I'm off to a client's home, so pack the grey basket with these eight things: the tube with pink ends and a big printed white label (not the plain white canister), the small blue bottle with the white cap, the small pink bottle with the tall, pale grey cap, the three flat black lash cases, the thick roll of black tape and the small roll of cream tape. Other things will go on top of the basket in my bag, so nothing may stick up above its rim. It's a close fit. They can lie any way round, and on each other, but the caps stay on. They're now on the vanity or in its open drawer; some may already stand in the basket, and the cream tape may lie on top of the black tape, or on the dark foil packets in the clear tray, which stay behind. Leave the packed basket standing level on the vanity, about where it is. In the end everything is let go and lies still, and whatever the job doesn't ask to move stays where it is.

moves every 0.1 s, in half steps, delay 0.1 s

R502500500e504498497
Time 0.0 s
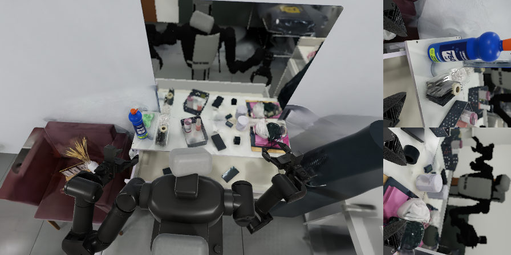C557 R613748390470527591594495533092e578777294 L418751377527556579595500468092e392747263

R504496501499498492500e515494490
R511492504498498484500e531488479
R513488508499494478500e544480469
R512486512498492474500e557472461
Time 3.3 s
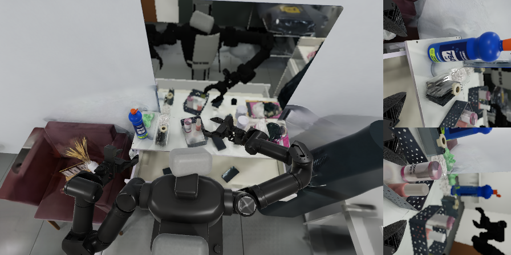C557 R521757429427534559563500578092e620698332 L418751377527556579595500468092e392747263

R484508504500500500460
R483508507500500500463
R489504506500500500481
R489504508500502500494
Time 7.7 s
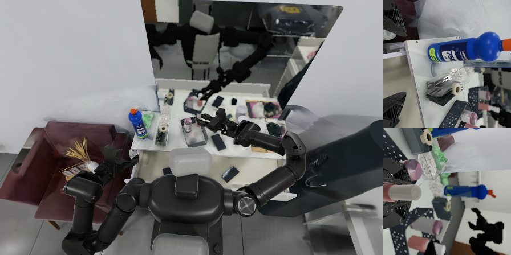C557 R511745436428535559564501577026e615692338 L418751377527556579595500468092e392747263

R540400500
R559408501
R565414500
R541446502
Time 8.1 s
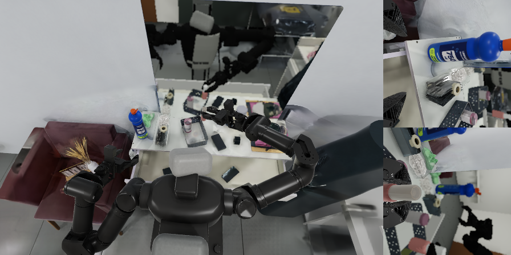C557 R522726436427534559563500577026e619687330 L418751377527556579595500468092e392747263

R515476504
hold
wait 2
R502514498497496494490e497496505
R504552499491490479490e485484522
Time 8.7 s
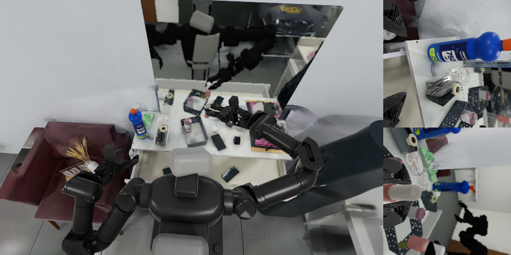C557 R523726436427536558562500578026e619685330 L418751377527556579595500468092e392747263

R512594500482484462490e468470543
R530620499472480452490e452462558
R557624499467482444490e439458566
R579610498465488441490e429458565
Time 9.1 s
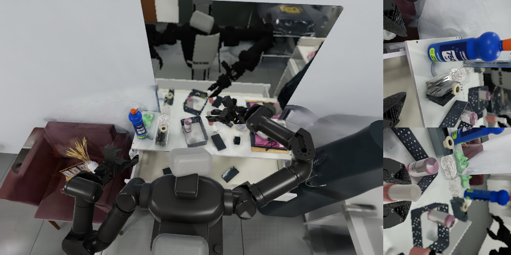C557 R530750434438569538550497586026e611680339 L418751377527556579595500468092e392747263

R591582498465494443490e426462560
R587548499470500452490e429468551
R569524502478504463490e443476537
R543508502487502478490e463486522
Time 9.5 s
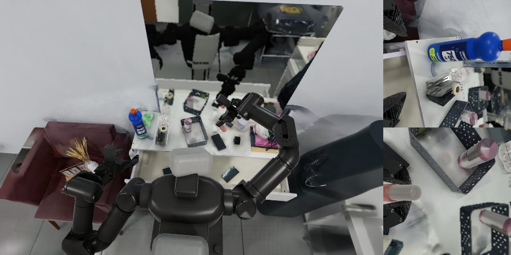C557 R547763433467592518548500587026e599673348 L418751377527556579595500468092e392747263

R514500502495500493490e483494509
R506502501
hold
hold
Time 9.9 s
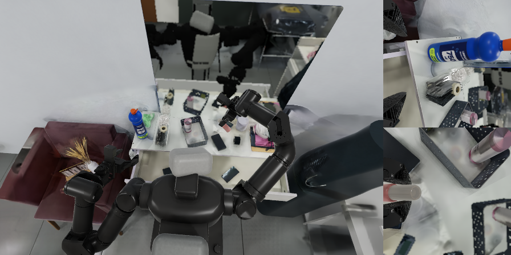C557 R549763433470594516549500587026e595672350 L418751377527556579595500468092e392747263

hold
R498508500
R500516500
R500522500
R500518500
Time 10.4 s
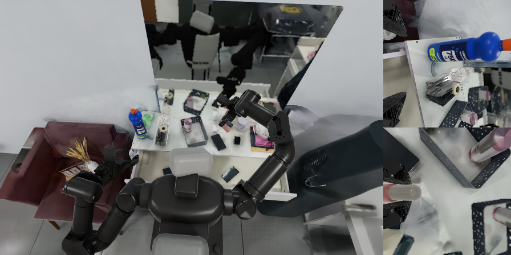C557 R549765433470594517548500587026e595673351 L418751377527556579595500468092e392747263

R500518500
R498520500
R500516500
R498512500
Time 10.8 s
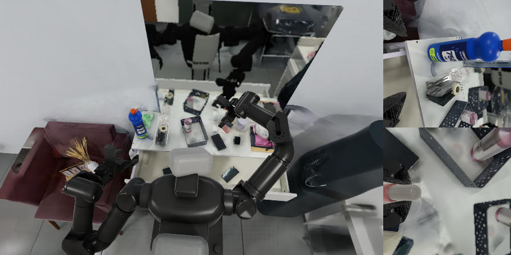C557 R549768433470594516549500587026e595674352 L418751377527556579595500468092e392747263

R496510503
R496510503
R496510503
R494510503
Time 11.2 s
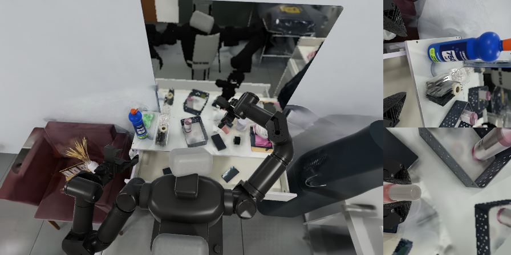C557 R548769434470594516549500587026e595675352 L418751377527556579595500468092e392747263

R494512501
R494514501
R496514501
R498516500
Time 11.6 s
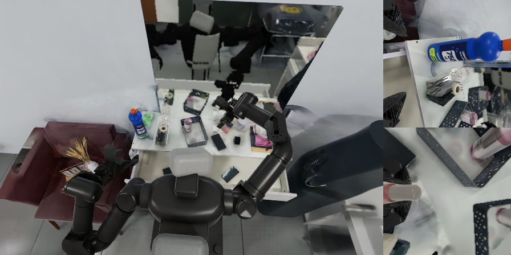C557 R547770434469594517548500588027e594676353 L418751377527556579595500468092e392747263

R498516500
R498516498
R500516498
R500516498
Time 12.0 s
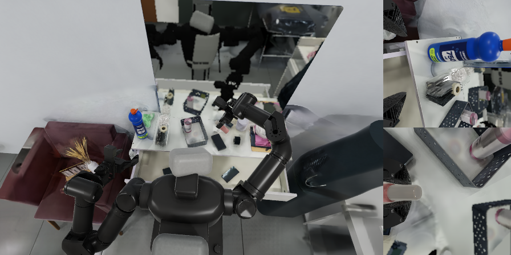C557 R546772435469594517548500588027e594676354 L418751377527556579595500468092e392747263

R500518500
R500518500
R500518498
R500516498
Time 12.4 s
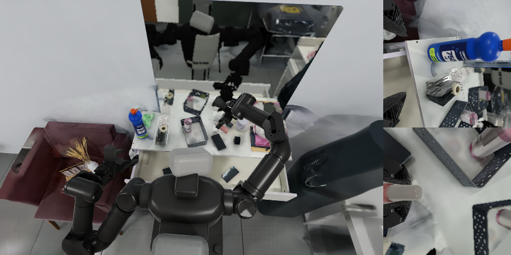C557 R545774436469594517548500588026e593677355 L418751377527556579595500468092e392747263

R498516498
R498516500
R498516500
R500512498
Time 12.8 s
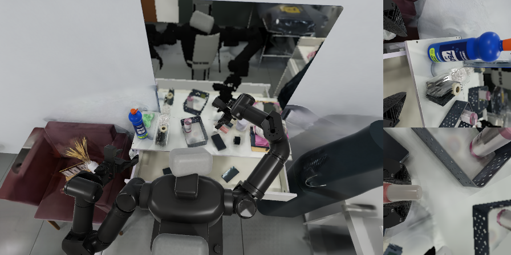C557 R544775436469594517548500588026e592678356 L418751377527556579595500468092e392747263

R502512498
R500512498
R500512498
R500514498
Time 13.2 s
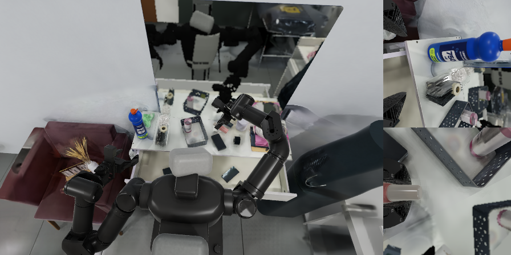C557 R544776436469594517548500588026e592679356 L418751377527556579595500468092e392747263

R500514500
R500512500
R500512498
R498512498
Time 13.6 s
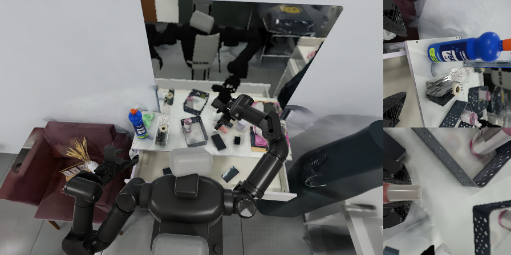C557 R544778436469594517548500588026e592679357 L418751377527556579595500468092e392747263

R500512500
R498512500
R498512500
R498510498
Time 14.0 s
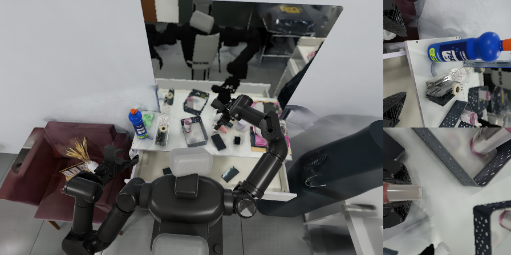C557 R543779437470594517548500587026e591680357 L418751377527556579595500468092e392747263

R500508498
R500506498
R500506498
R500506498
R500506498
R500504498
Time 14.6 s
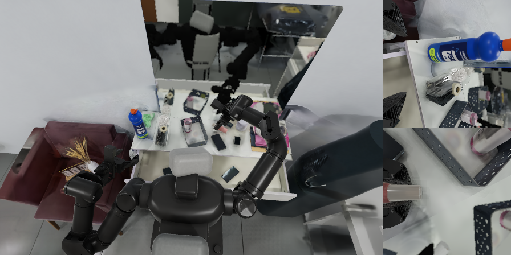C557 R543780437470594517549500587026e591680358 L418751377527556579595500468092e392747263

hold
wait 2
R500502500500500500514
R500502500500500500507
hold
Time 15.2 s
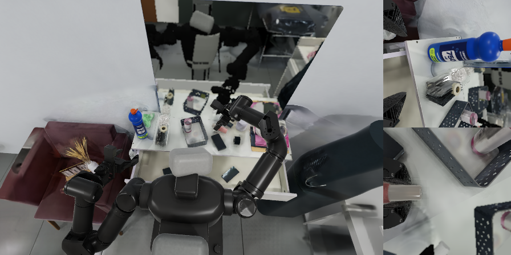C557 R543780436470594516548501587033e591681358 L418751377527556579595500468092e392747263

R500496502
R500496502
hold
hold
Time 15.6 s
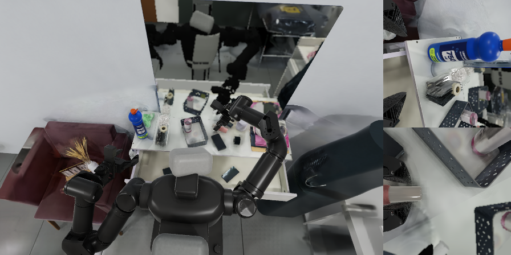C557 R543780436470594516548500588033e591679357 L418751377527556579595500468092e392747263

hold
R506452497
R511404494
R508380487
R503384469
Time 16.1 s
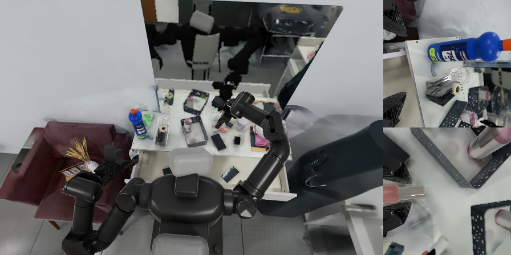C557 R545766434470594516549501587033e593673353 L418751377527556579595500468092e392747263

R502396445
R504404431
R502444457
R498478490
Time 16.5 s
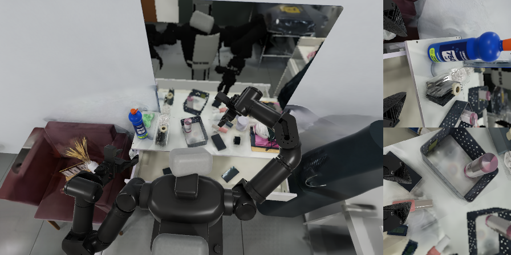C557 R546748424470594517549500587033e597665344 L418751377527556579595500468092e392747263

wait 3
R498504498e500500500
R493510497500502502500e502500500
R486518498503506504500e504502497
R481524497505510505500e506502497
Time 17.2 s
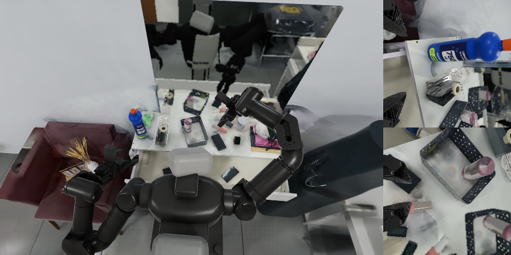C557 R544750423469593518550500586033e598664342 L418751377527556579595500468092e392747263

R477530493505512507500e507502495
R478534491503516508500e507504495
R480536489503520508500e510506497
R484538488503524506500e509506495
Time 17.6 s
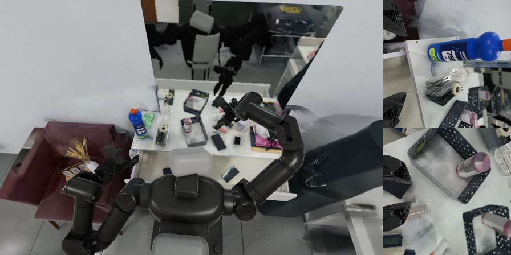C557 R539756422466591526561500580033e599665342 L418751377527556579595500468092e392747263

R491542483501528506500e509504495
R499542480499530504500e511504494
R510542474496534501500e511506494
R514540472494534499500e509506495
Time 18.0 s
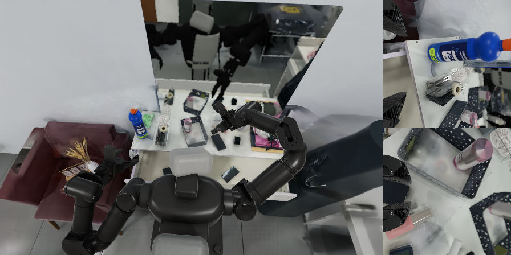C557 R539766418472590534579502561033e601666340 L418751377527556579595500468092e392747263

R521540466493532495500e509506495
R527536466493532493500e509504495
R527532464491528495500e507504495
R525526468491522495500e506504497
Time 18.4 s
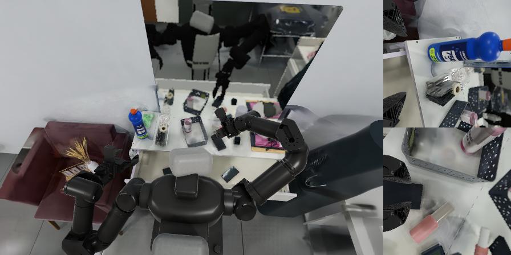C557 R544772412482592534590501543033e603667340 L418751377527556579595500468092e392747263

R520520475493516495500e504502497
R510510486495510497500e502502500
R505504495e500502500
hold
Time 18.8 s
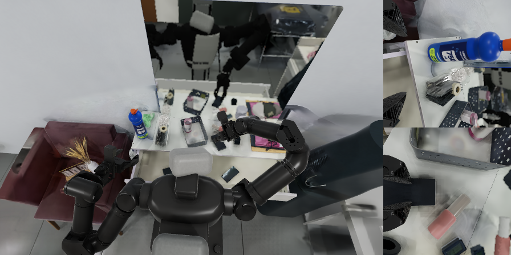C557 R546775409487594532593500536033e603667339 L418751377527556579595500468092e392747263

hold
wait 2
L503498504e496498503
L512488512504504499500e489496508
L524476527508510497500e480492517
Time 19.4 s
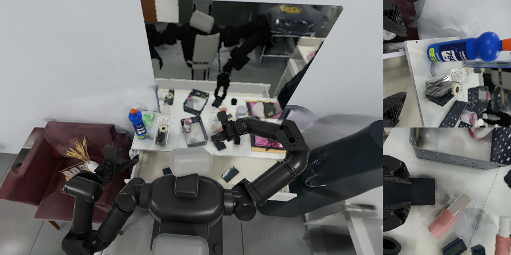C557 R547775409487594532593500536033e603667339 L419749378528555579594500467092e390746264

L536466539511516494500e468486527
L548458547513520492500e459480537
L562452551513522490500e450472546
L573448556513524490500e444464557
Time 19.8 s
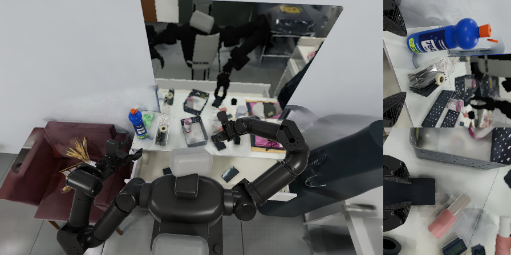C557 R547775409487594532593500536033e603667339 L428740388540545580589500455092e383742271

L585448556512526488500e443458565
L595452554510528486500e446454573
L599460554508528485500e450448581
L603466551506526485500e455442588
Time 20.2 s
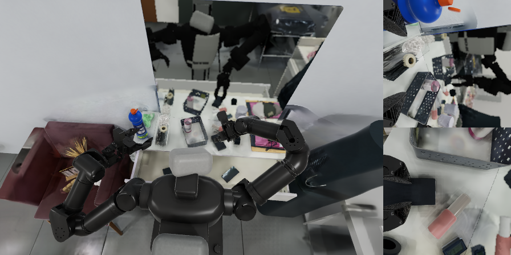C557 R547775409487594532593500536033e603667339 L447728400559532574579496438092e372733286

L604478547502526486500e462436593
L604492543500524488500e470432598
L599508542498520488500e481430600
L595524538495518491500e491426600
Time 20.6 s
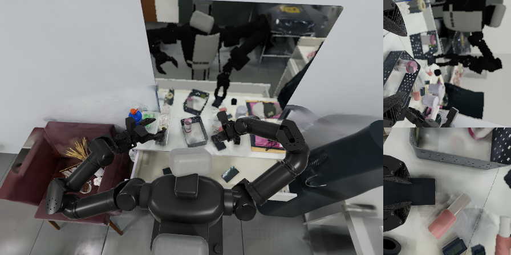C557 R547775409487594532593500536033e603667339 L469723410574522564567490426092e366719305

L586542535493514495500e502424603
L576554533494510499500e511424599
L565568529492508501500e521428596
L553572528492506503500e530428592
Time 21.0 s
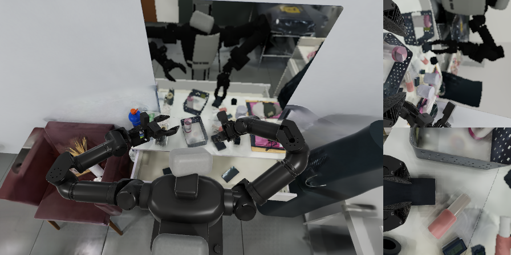C557 R547775409487594532593500536033e603667339 L485730417580521557560485421092e368704325

L535580529495504509500e537428585
L524578525500502510500e544434578
L513574522502502512500e547440570
L503572518502502514500e550446561
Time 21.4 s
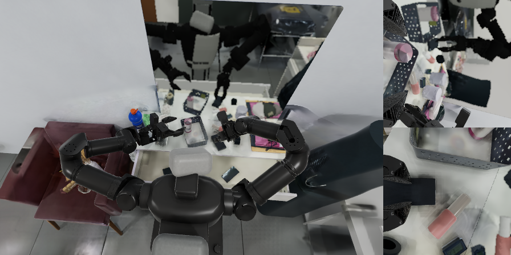C557 R547775409487594532593500536033e603667339 L492745423580525555559488420092e377690343

L494562517502500514500e551452553
L490554514504500514500e550458547
L488542514506502511500e546464539
L488536512506502511500e541472532
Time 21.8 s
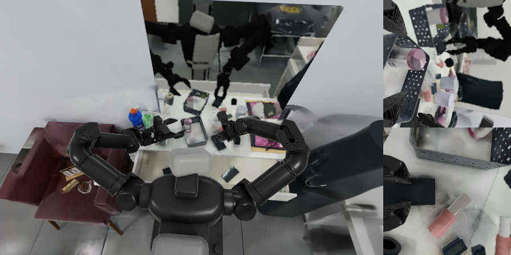C557 R547775409487594532593500536033e603667339 L490754426578529556559496419092e386682352

L487528510505502509500e532478523
L491520505503502506500e525486516
L492514503e514492510
L496506501e507496503
